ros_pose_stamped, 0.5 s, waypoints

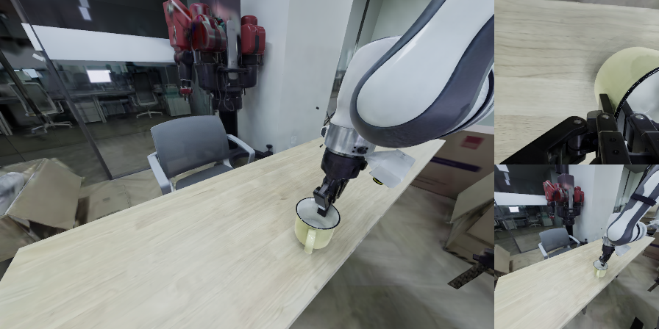R 478 10 86, -1 9 -100, -2 100 9, 10. Camera 368 340 393, 68 -53 -50, -62 -79 -1
pose: {position: {x: 0.4775, y: 0.0099, z: 0.0858}, orientation: {x: 0.009, y: -0.999, z: -0.046, w: 0.004}}
gripper: {position: 0.0100}

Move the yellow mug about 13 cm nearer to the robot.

pose: {position: {x: 0.4479, y: 0.0097, z: 0.0763}, orientation: {x: 0.009, y: -0.999, z: -0.047, w: 0.002}}
gripper: {position: 0.0000}
